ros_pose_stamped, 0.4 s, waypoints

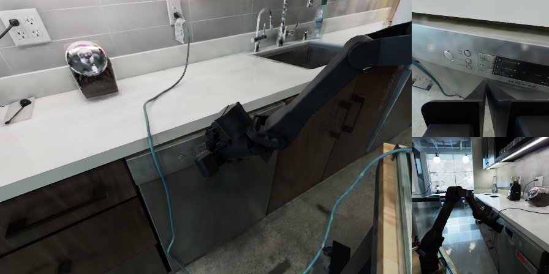R 529 76 -91, 78 -16 -60, -19 -98 1, 0. Camera 247 447 297, 52 -64 -57, -81 -58 -8
pose: {position: {x: 0.5289, y: 0.0755, z: -0.0913}, orientation: {x: 0.891, y: -0.081, z: 0.444, w: 0.047}}
gripper: {position: 0.0000}

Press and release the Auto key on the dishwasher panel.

pose: {position: {x: 0.5408, y: 0.0748, z: -0.0937}, orientation: {x: 0.891, y: -0.080, z: 0.444, w: 0.047}}
